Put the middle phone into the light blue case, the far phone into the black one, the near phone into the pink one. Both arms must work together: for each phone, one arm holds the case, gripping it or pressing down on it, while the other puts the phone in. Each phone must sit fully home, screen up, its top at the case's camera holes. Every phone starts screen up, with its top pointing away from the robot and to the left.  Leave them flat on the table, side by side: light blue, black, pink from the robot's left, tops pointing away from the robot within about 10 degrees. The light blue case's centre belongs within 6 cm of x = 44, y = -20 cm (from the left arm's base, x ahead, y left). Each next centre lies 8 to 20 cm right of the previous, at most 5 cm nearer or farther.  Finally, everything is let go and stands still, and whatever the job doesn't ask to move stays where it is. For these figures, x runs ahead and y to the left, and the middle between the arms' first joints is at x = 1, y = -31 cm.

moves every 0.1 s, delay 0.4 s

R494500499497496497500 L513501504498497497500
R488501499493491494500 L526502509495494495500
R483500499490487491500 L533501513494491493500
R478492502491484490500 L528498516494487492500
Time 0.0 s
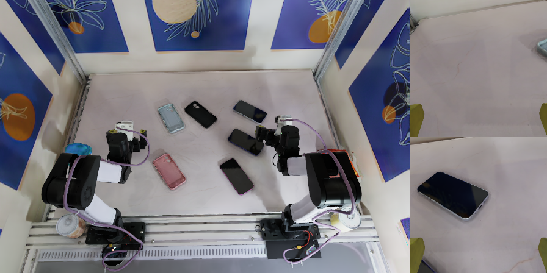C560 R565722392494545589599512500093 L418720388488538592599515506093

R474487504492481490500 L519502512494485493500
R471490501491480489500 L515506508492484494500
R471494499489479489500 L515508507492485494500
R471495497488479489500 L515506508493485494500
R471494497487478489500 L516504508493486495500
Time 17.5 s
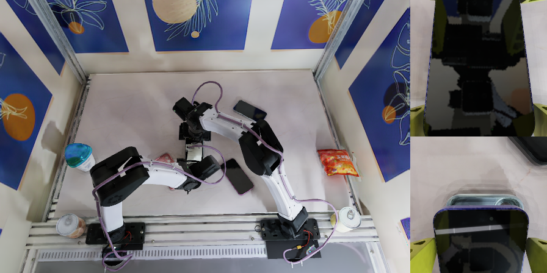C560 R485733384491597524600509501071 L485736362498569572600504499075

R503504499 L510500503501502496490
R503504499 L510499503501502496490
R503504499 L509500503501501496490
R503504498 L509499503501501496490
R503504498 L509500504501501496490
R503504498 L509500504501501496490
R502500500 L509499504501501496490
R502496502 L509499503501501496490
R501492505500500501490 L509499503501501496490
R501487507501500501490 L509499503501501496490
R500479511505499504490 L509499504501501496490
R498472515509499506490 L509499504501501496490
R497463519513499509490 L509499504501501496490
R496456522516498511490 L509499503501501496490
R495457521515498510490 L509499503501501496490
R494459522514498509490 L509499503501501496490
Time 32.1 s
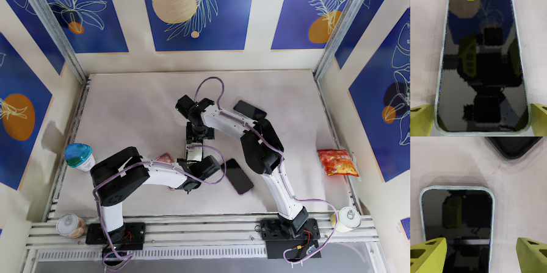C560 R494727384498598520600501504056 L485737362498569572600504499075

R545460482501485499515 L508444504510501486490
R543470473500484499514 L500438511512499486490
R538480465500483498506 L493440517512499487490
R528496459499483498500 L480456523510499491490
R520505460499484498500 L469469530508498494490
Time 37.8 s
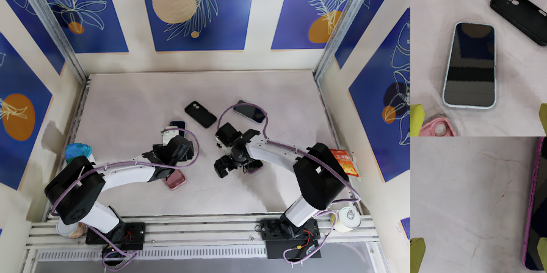C560 R523731351492599514585499552091 L468721368501566575599491507092

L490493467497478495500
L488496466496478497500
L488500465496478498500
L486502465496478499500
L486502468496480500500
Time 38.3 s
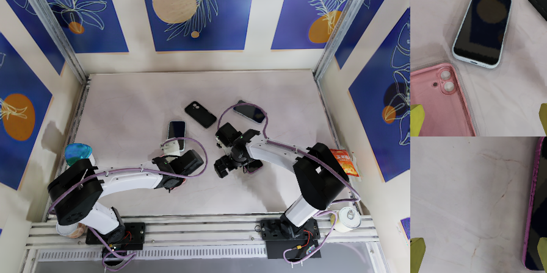C560 R523731351492599514585499552091 L470721355492572569595485527092

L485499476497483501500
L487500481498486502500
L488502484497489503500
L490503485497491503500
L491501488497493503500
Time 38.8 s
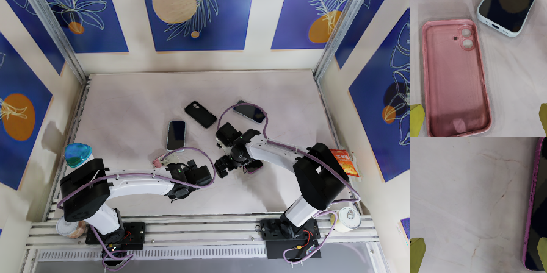C560 R523731351492599514585499552092 L470724343481577561587485546092

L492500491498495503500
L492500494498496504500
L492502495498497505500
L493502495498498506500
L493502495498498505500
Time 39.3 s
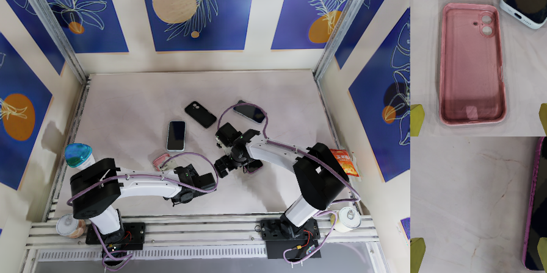C560 R523731351492599514585499552092 L469727339475578558583487554092

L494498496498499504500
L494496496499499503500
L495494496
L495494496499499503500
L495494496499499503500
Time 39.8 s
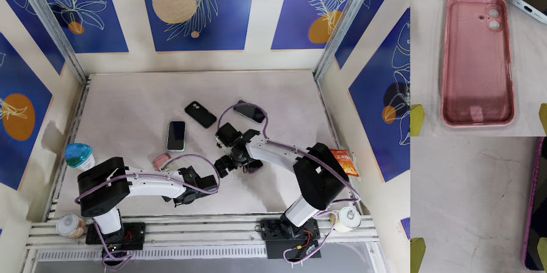C560 R523731351492599514585499552092 L468731339471578556583490556092

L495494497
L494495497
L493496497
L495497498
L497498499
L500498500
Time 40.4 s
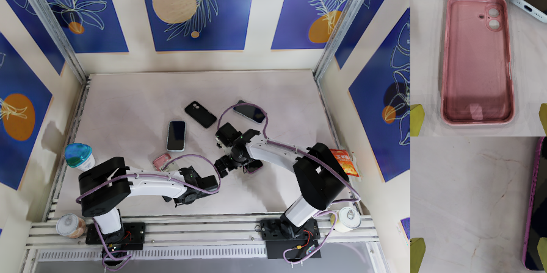C560 R523731351492599514585499552092 L468730338470577556582491556092

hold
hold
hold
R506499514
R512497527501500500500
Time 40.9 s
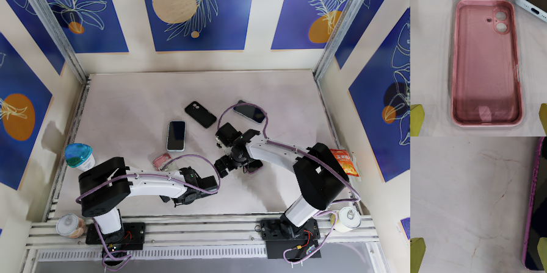C560 R523731351492599514585499552092 L466730338468577555582494557092

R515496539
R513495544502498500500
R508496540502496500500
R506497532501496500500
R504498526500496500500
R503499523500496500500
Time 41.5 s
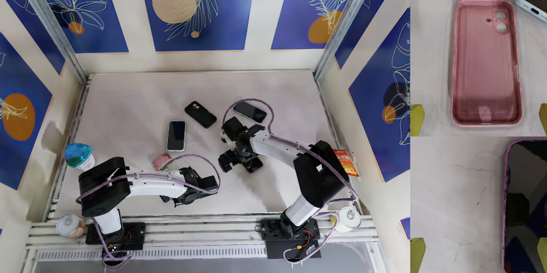C560 R529730360493599515587499549092 L467730338468577555582494557092

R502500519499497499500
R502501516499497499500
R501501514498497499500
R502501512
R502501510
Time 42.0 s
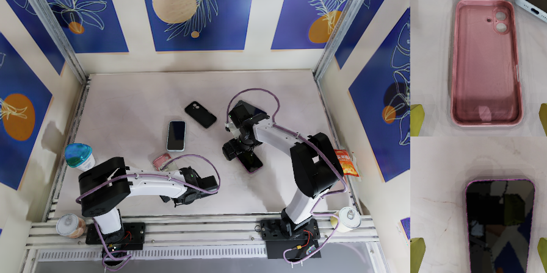C560 R532729369493598517586498550092 L467730338468577555582494557092

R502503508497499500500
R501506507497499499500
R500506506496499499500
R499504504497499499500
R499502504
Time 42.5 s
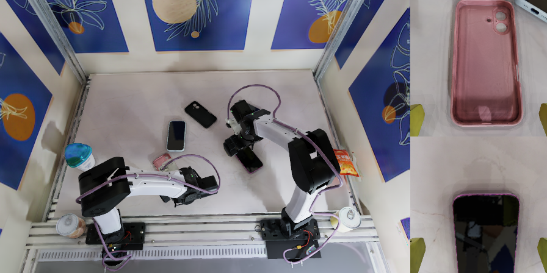C560 R533729373493598518586497551092 L467729338468577555582494557092

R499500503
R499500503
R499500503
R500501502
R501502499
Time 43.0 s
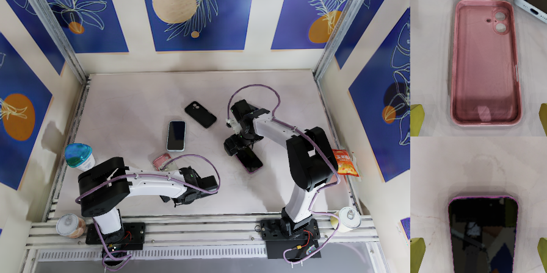C560 R533731374493598517586497552092 L467729338468577555582494557092

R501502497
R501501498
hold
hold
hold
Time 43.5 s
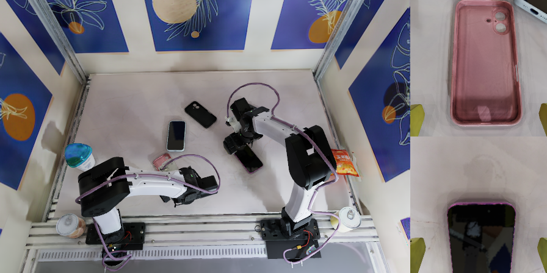C560 R533731375493598516585497552092 L467729338468577555582494557092

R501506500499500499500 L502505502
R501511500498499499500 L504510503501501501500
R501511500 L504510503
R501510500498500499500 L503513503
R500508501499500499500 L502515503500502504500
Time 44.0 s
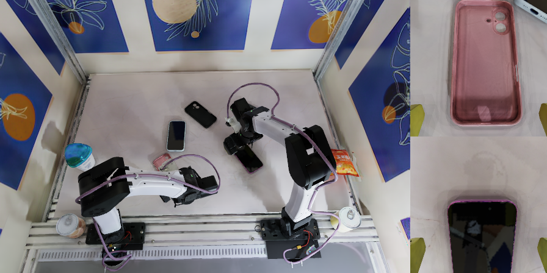C560 R533731375493599515585498552092 L467729338468577555582493557092

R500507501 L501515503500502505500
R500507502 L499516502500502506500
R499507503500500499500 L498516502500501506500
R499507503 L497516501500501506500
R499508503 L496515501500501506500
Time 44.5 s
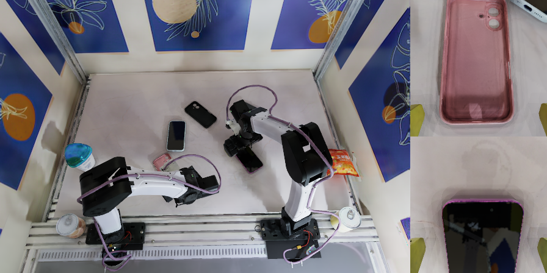C560 R534735374496599510585498553092 L469731339471578556582490556092

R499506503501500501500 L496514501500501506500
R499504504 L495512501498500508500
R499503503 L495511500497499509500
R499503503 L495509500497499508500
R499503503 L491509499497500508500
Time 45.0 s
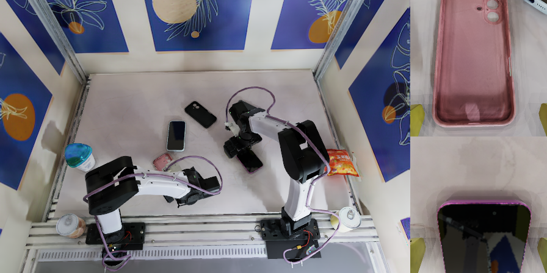C560 R534737373497600508585499553092 L470734339470577556582491556092

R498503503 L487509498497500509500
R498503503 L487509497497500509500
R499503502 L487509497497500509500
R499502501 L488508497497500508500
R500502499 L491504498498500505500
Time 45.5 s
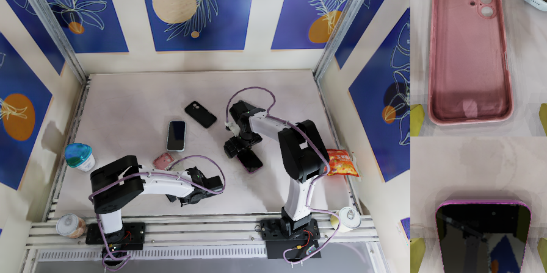C560 R534738374496600508585499553092 L472734339470577556582492556092

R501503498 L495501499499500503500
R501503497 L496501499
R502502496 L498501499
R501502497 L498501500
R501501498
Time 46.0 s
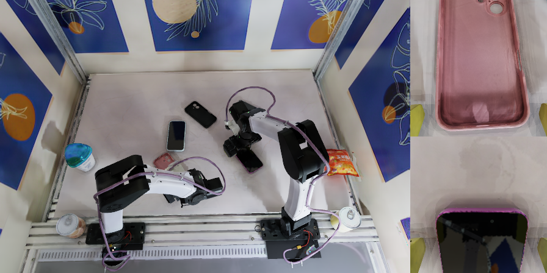C560 R533738375495599510585499553092 L469736339465577554583498556092

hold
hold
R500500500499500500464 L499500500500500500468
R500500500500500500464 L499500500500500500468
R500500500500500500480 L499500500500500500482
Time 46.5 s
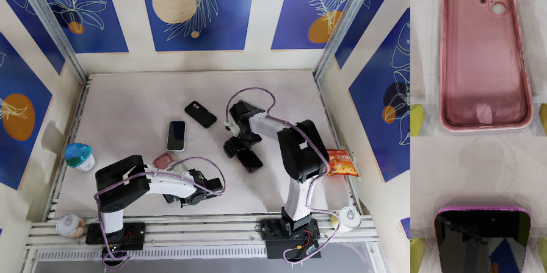C560 R534738374496599509585499553092 L469736338464576554583499556092

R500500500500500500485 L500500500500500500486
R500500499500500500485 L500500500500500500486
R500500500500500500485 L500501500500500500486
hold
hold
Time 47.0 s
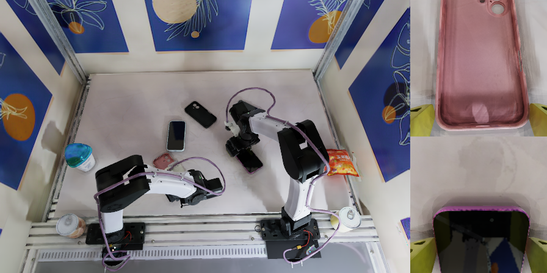C560 R534738374496599509585499553071 L469736338464576554583500556075

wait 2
R500487500502500501490 L500487500502500497490
R500474500505500503490 L500473500504500494490
R503465503507500503490 L504463503506501492490
R506455508509500504490 L509455506508502490490
R515459517508500504490 L521463514507506493490
R523467524506500503490 L533472521506510496490
R523474526505500502490 L538477524506511497490
R519476529505501502490 L542483527506513498490
R514480528504501502490 L544489530506513499490
R513483528503503502490 L549491534507514498490
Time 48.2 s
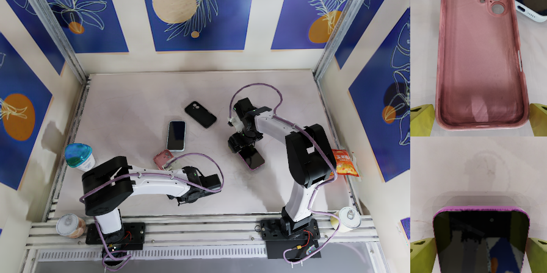C560 R538731378492599515586499551071 L473727340472578557585492553075

R510487521502502501490 L541489529507511496490
R509487520502504502490 L543488530507511496490
R506485521502506502490 L545487531507512496490
R507483526503509503490 L553487535508513495490
R506485521503508503490 L544488530507510495490
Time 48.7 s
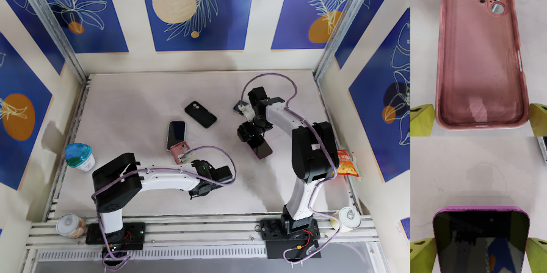C560 R546728388491598520588498547071 L486727347479578560592495538075

R506484521503510504490 L544487529507510495490
R506484522502511504490 L547487531507511495490
R507483527503513504490 L553487534507513494490
R506484523503511504490 L545488529506510494490
R506484521503512504490 L546487528505511494490
